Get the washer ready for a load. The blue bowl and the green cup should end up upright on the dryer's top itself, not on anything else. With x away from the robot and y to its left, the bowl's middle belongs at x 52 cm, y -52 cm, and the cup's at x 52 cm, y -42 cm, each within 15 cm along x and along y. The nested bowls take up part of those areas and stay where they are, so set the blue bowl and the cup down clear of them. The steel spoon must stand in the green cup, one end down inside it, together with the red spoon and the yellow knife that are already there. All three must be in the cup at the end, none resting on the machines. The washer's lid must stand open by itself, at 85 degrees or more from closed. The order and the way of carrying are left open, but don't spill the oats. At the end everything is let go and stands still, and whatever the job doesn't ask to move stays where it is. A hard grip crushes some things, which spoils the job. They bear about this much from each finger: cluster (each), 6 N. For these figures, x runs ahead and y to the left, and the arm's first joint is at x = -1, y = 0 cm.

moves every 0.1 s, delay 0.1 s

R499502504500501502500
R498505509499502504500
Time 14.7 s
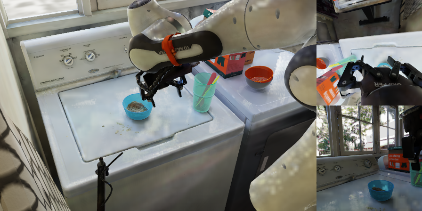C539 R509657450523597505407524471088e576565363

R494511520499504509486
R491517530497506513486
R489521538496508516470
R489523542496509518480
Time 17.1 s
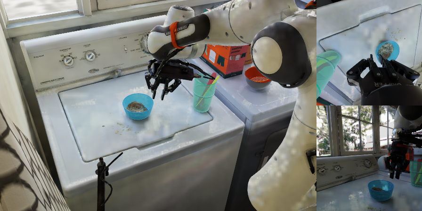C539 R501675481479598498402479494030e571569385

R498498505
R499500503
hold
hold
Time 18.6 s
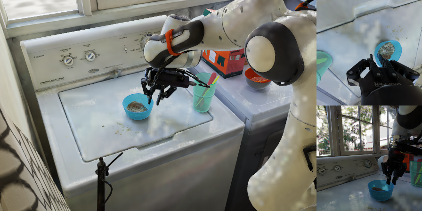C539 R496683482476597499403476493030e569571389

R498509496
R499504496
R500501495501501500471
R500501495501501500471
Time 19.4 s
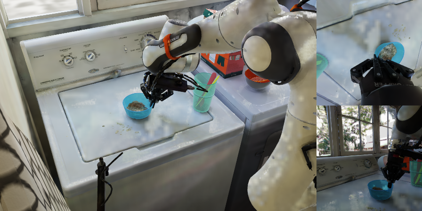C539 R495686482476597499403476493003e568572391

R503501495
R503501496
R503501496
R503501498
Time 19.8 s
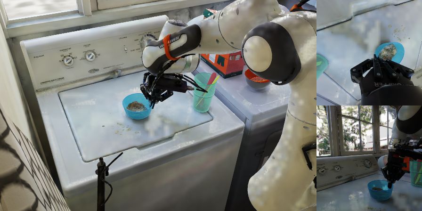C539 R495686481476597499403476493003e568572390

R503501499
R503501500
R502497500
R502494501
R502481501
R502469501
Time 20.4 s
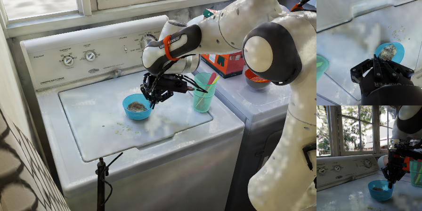C539 R495686481476597499403476493003e568571389

R501463501
R500461502
R499469503
R499479504
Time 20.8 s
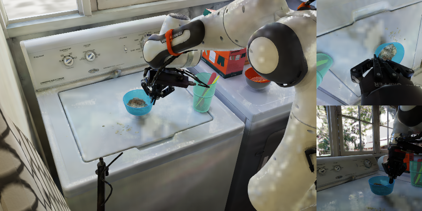C539 R496679480476597499403476493003e569570386

R499487505
R498491506
R498492506
R498492506
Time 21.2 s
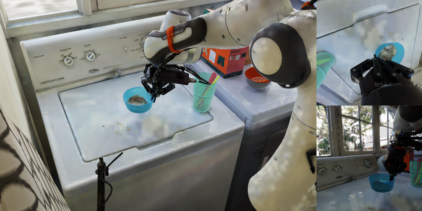C539 R496677479476597499403476493003e570569385

R498495505
R498498504
R499501503
R499503502
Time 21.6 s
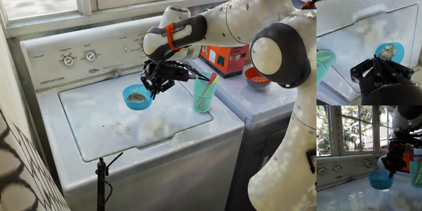C539 R496674480477597499403477493003e570569385

R500503501
R500502501
hold
hold
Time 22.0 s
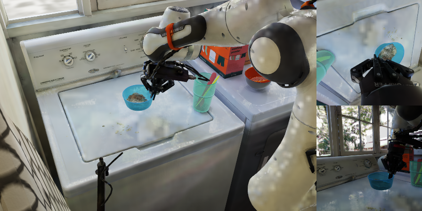C539 R496675481477597499403477493003e570569386

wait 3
R502496503501502500497
R506492507501504500497
R514481517501510500497
R522472524500515500497
R534462533500521500497
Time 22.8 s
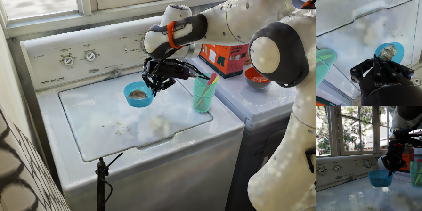C539 R497673484477597501403477498003e570569386

R542455538500524500497
R543458535500523500497
R541465529500521500497
R537472524500519500497
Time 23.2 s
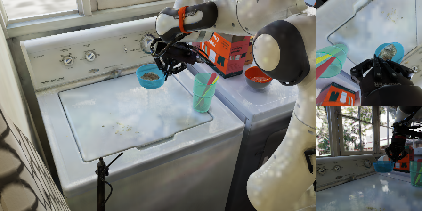C539 R509662497477597507405477520003e573569386

R525481515499513500497
R527484513499513500497
R530485513500514500497
R537485516500516500497
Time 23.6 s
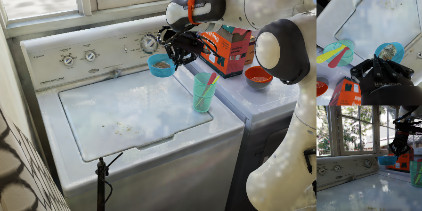C539 R519656503479597510409477535003e575569386

R530487511500513501497
R533488508500513501497
R536489506500514500497
R542489505500516500497
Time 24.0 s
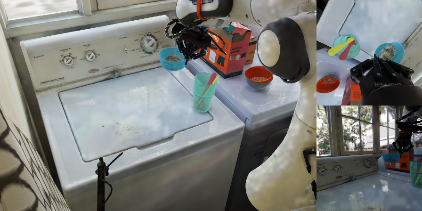C539 R529653509480597513415476548003e576569386

R534491502499512500497
R536493499499512501497
R538495496500514501497
R543496495500516500497
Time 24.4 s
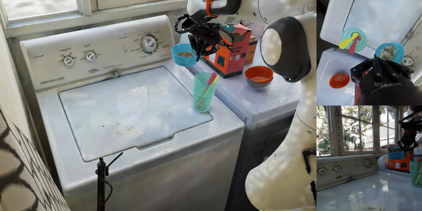C539 R541651512482597516423476559003e578568385

R535497492500512500497
R536498489501512500497
R538499487501513501497
R544500486501515501497
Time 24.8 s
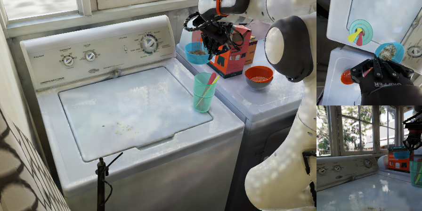C539 R553650512485597517431477569003e580568383

R536500487501512501497
R537501488502513501497
R538501488502514500497
R542502488503515500497
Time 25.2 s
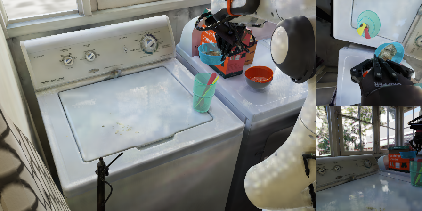C539 R565650511487598518441478578003e582567380

R534501490503512501497
R535502492503512501497
R537502494503514501497
R542503496503515500497
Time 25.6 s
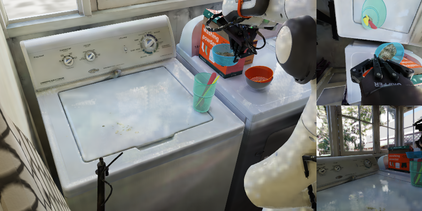C539 R577651509490598519452479585003e583566378

R534502496503512500497
R534502500503512501497
R535503503503513501497
R541504507503515500497
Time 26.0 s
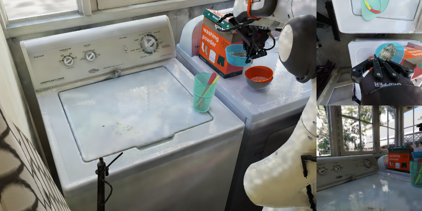C539 R589652509493598520464479591003e585566377

R533504507503512500497
R533506513503512500497
R533507519503513500497
R538508525503514500497
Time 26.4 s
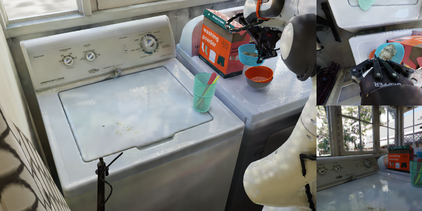C539 R600652510496598522476478595003e586567379

R531507523502511500497
R532509527502511500497
R532510530502512500497
R536511534502514500497
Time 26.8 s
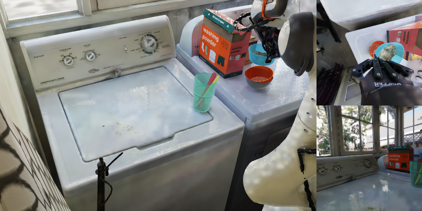C539 R611654514499597522488478597003e587568384

R529510529502511500497
R529512532502511500497
R529514534503512500497
R532516537503514500497
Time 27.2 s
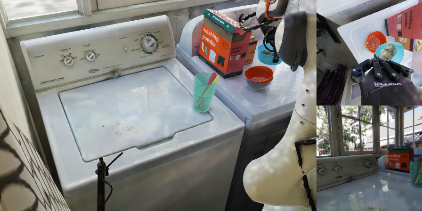C539 R620658521502598522500478598003e589571392

R526513532503511500497
R526516533502511500497
R526519535503511501497
R528521537503512501497
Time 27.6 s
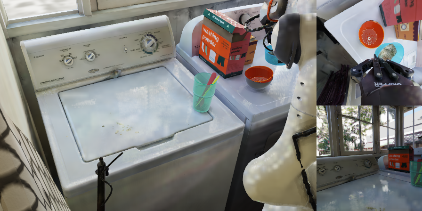C539 R629662528506598521511478597003e591575401

R522518532503510501497
R522521533503508501497
R521523535503507501497
R524527537504507502497
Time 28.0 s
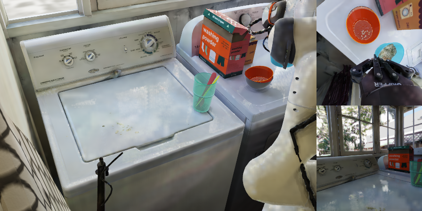C539 R637669534508598520520478596003e593581409

R519522532504506502497
R518525530504504501497
R515525528504503501497
R512524527504502501497
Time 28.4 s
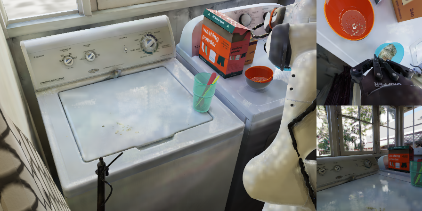C539 R644676540509598520525478594003e595588417

R508518523504501501497
R505517520504501501497
R502515517504500502497
R501513515504500502497
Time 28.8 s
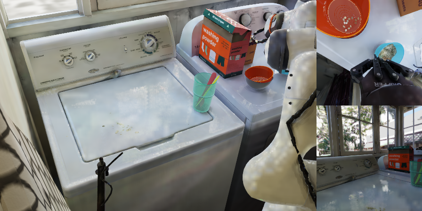C539 R647683543510598520526478594003e597593422

R500512513504500502497
R499509512504499501497
R498508511504499501497
R497507511504499501497
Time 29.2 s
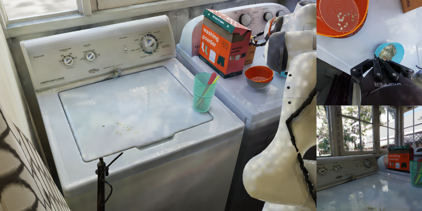C539 R648687544510598520527478594003e598595424

R497507510504499502497
R496508509503499502497
R496508508503499502497
R496510508503499502497
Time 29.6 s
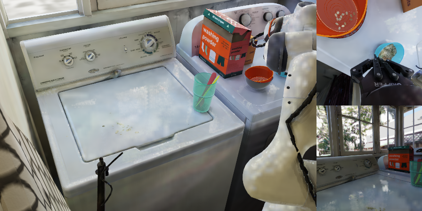C539 R648688545510597520527478594003e598596424

R496509508503499502497
R496509507503499502497
R496509507503499502527
R496509507502499502527
R496509507502499502524
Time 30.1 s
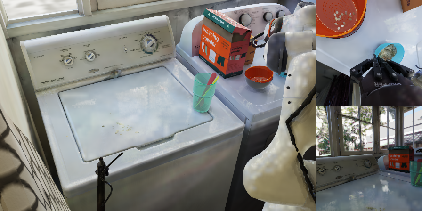C539 R648689545510597521528477593011e598596424

R497505506503498501514
R498499505
R498496503
R499495500
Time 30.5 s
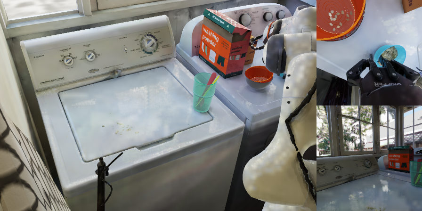C539 R648691547509597523527476593030e598597425

R499496499
R499497498
R499497497
R499498497
R499498497
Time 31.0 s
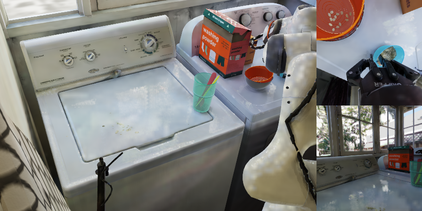C539 R648691548509597523526475593030e598597425

R499499497
R499500497
R499500497
R499501497
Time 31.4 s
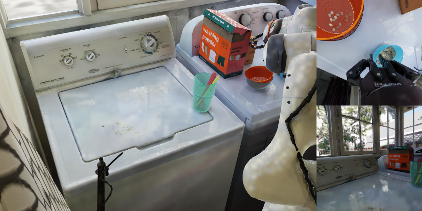C539 R648690548509597524526475593030e598597425

R499501497
R499501497
hold
hold
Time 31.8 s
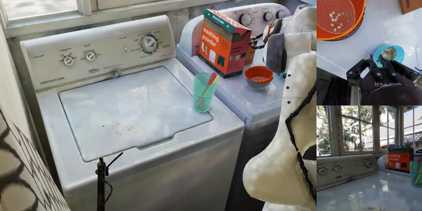C539 R647690547508597523526475593030e598597425

hold
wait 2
R500496500
R500491499
R497480495
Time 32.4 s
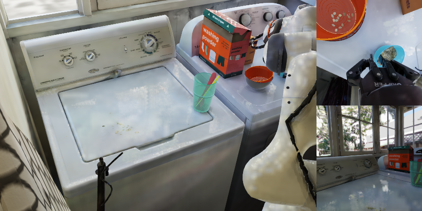C539 R647690547508597523526475593030e598596424

R494471492
R483463484499498501500
R473458478498497502500
R463463474498495502500
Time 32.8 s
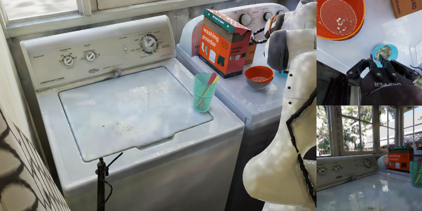C539 R646682546507596525526473593030e597592421

R458470472498494502500
R457477470497494502500
R470488475497496501500
R471491476497496501500
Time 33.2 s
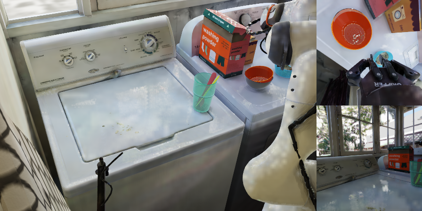C539 R633672541503596526521474594030e593584413

R470492476498495501500
R465491475498494502500
R472491479499495501500
R469492479499496501500
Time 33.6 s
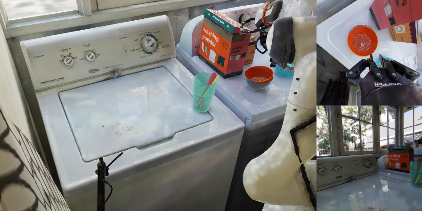C539 R623669536499597526517475595030e591579407

R467493479499495502500
R462494478500495502500
R470495483500496502500
R468497484501496502500
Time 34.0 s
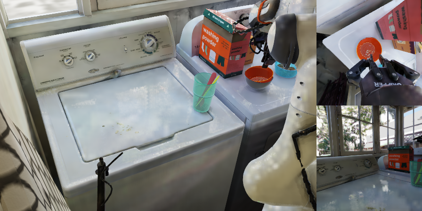C539 R612667530495597525512476596030e589575401

R466498485501496502500
R461499485502496503500
R469499489502497503500
R468500491502497503500
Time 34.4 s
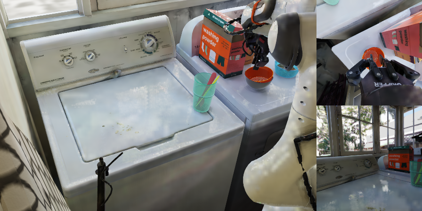C539 R601667525491597524507477597030e587572396

R466501492502496503500
R460502492502495503500
R469502495502497503500
R467502497502497503500
